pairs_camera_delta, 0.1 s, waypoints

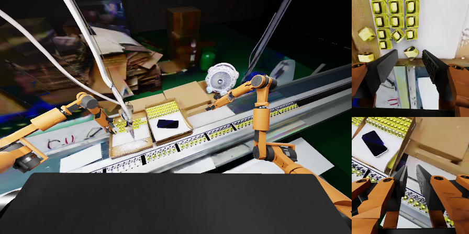R 216 -60 785, -39 27 88, 65 -59 47, 18. L -458 93 870, 5 60 80, 28 76 -58, 48. Base. Camera 921, 1 -61 -79

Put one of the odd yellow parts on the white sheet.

R: position x=+1 y=-1 z=+0 rotation rx=-0.4 ry=+0.0 rz=-0.2 grip=+1 | L: position x=+0 y=+2 z=+3 rotation rx=-0.3 ry=-0.3 rz=+0.4 grip=+1 | base forward=+0 left=+0 turn_left=+0.0
